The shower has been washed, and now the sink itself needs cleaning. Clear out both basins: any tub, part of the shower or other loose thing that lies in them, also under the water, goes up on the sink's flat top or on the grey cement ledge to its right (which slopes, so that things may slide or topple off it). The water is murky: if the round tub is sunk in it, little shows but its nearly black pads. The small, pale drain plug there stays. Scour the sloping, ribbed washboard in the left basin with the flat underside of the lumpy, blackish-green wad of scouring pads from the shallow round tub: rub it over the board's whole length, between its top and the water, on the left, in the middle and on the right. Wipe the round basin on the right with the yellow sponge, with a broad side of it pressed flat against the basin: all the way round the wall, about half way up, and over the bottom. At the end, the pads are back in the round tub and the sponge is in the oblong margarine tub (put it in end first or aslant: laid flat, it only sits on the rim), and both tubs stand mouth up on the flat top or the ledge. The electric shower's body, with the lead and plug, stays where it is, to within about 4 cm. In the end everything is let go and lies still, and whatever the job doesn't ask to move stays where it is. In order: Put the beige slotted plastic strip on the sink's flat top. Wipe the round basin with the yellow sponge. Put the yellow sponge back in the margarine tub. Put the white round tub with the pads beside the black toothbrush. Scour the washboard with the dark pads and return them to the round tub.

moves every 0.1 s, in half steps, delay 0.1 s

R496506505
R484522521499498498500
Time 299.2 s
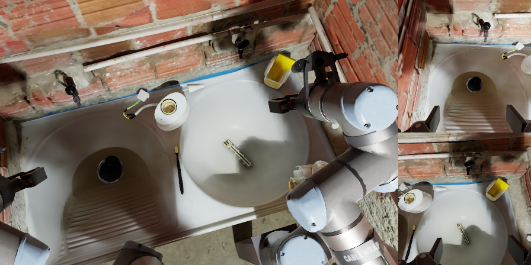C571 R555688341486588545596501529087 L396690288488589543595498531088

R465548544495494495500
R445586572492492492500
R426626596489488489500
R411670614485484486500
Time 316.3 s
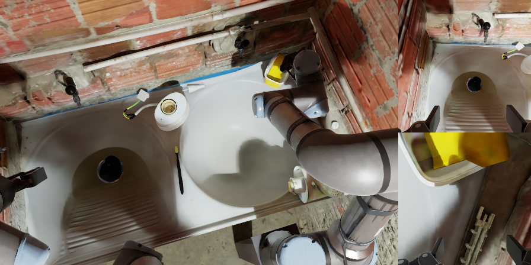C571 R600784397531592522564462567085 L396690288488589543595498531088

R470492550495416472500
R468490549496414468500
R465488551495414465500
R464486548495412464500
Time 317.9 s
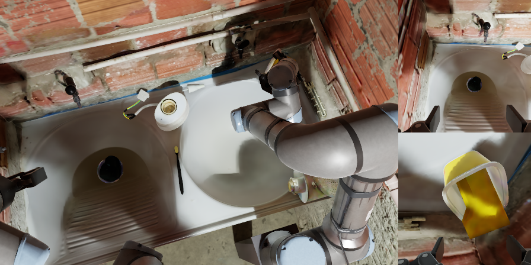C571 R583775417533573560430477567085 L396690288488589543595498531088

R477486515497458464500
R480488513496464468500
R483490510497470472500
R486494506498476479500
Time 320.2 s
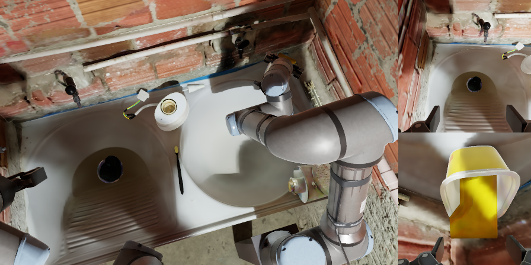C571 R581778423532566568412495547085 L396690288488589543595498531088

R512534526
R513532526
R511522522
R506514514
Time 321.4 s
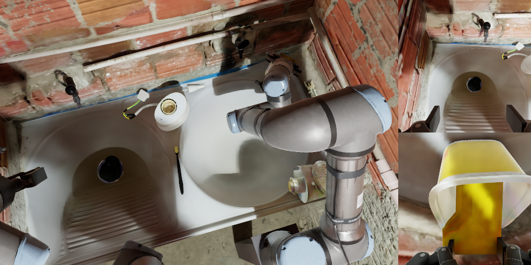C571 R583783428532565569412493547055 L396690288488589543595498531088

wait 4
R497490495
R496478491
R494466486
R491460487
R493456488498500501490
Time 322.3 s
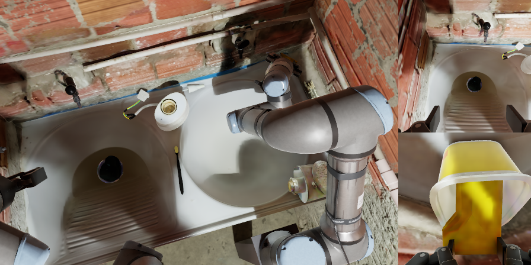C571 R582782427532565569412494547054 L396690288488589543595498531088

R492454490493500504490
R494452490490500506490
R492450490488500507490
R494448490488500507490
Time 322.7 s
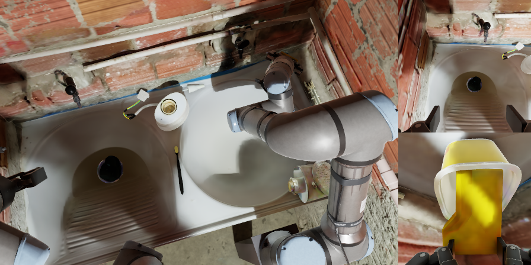C571 R581776425531568567412494547054 L396690288488589543595498531088

R494446492487500509490
R496446493487498509490
R496446493487498509490
R497456495490498506490
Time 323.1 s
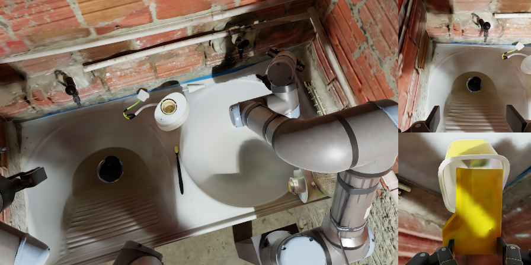C571 R581771424529572563412494547054 L396690288488589543595498531088

R497468497493500504490
R498480499
R498486499
R499490502
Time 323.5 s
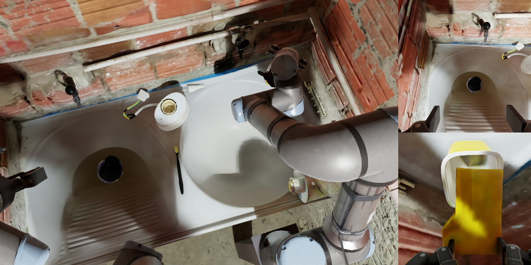C571 R581768423527575560412494547054 L396690288488589543595498531088

R499492502
R499494502
hold
hold
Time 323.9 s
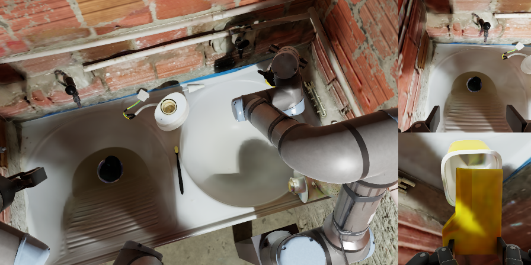C571 R581767423527575560412494547054 L396690288488589543595498531088

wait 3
R499502498
R494508492499504504490
R488514482498510508490
R481524470497516512490
R472530457494524515490
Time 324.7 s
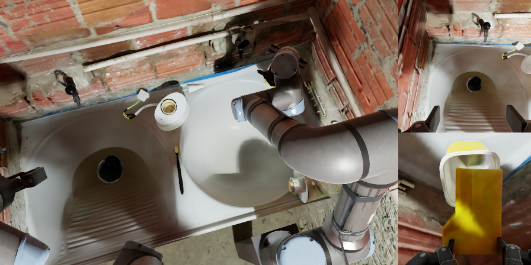C571 R580767422527576560413492549054 L396690288488589543595498531088

R467536445493530519490
R462542434492536521490
R459546422492542523490
R457550414492548523490
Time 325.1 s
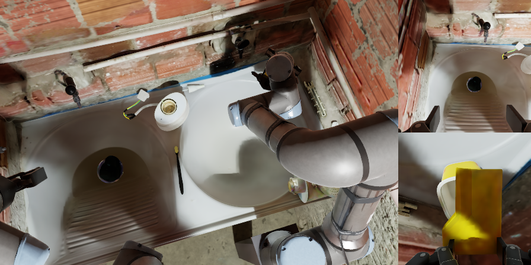C571 R576772416528579554421487560054 L396690288488589543595498531088

R459552406494552521490
R461552398495556519490
R465550393495560517490
R470548390496560515490
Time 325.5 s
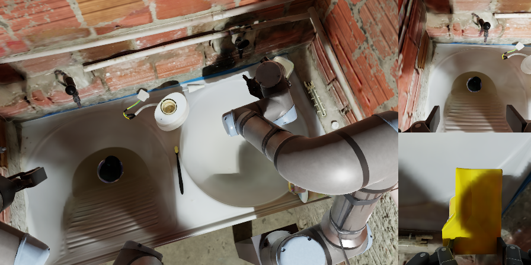C571 R571778404532584545438482577054 L396690288488589543595498531088

R474546389496560514490
R480542391499560510490
R485538396500558508490
R490532402503554505490
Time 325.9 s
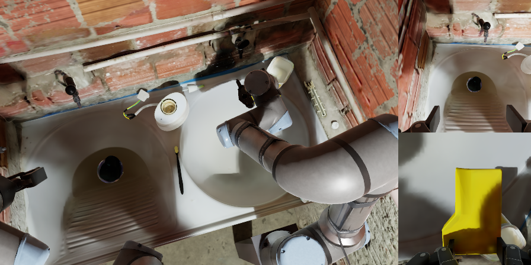C571 R567784391537586535461480590054 L396690288488589543595498531088

R494528409503550503490
R495522418504544501490
R499518429504538499490
R499514442504530499490
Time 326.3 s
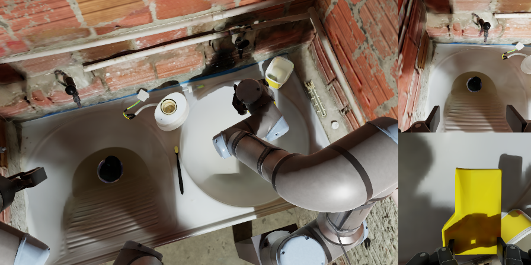C571 R567787381542586528480478596054 L396690288488589543595498531088

R501510459502522499490
R501506473502512499490
R502504484501506498490
R500502492
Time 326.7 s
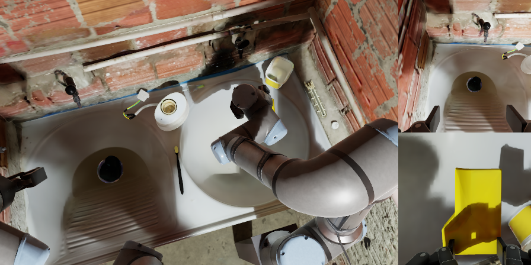C571 R567788376545586526488477597054 L396690288488589543595498531088

R501502496
hold
R499504496499502502490
R494518492501508504490
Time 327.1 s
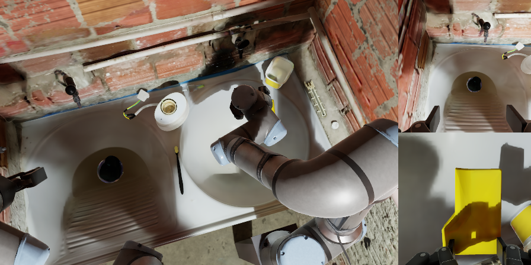C571 R567788375545585526489477597054 L396690288488589543595498531088

R485536486502514509490
R475560479504524516490
R465586468504534522490
R456608457505544526490
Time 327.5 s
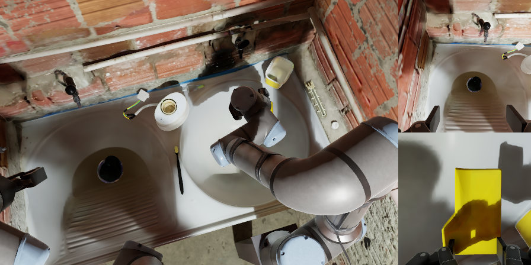C571 R565793374543587524496475597054 L396690288488589543595498531088

R450626447504552530490
R445640435506560533490
R443650422503568534490
R441654411503574534490
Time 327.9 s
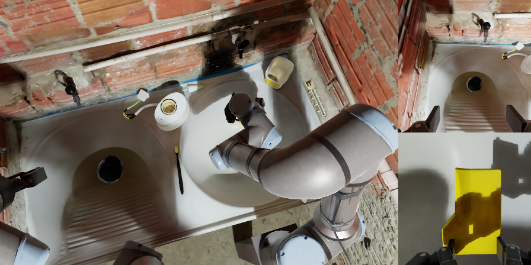C571 R559806368537591518518474595054 L396690288488589543595498531088

R442656401499580533490
R444654393497584532490
R448648386494584529490
R451638383493584527490
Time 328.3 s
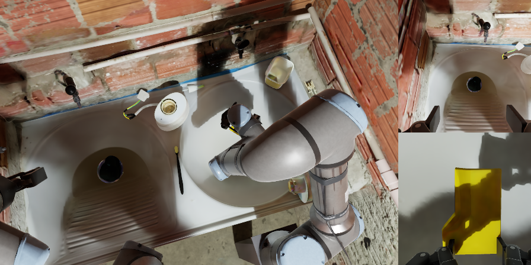C571 R551827355527596506555480581054 L396690288488589543595498531088

R457626383491582525490
R463614386490580520490
R467600392489574516490
R473586401488566513490
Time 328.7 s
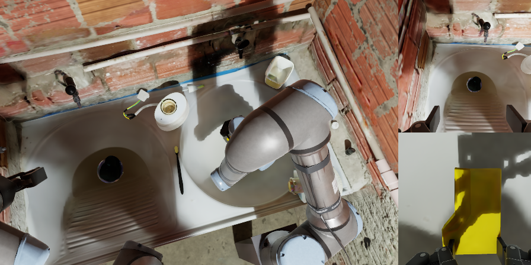C571 R546842341517598495580489558054 L396690288488589543595498531088

R478570413489556509490
R484554429490546508490
R490538447493534504490
R493524465495522503490
